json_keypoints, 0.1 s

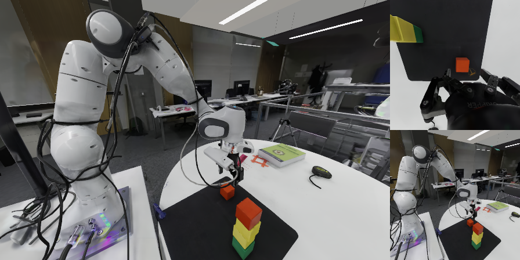R 511 -152 103, -2 1 -100, -7 100 1, 87. Camera 174 -492 540, 42 83 -37, 88 -46 -3
{"arm": {"points": [513.2, -152.6, 223.1, 514.8, -205.1, 102.7, 507.0, -98.8, 103.5]}}

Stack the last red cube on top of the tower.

{"arm": {"points": [513.5, -152.7, 209.8, 517.3, -206.3, 90.0, 509.5, -100.1, 89.6]}}
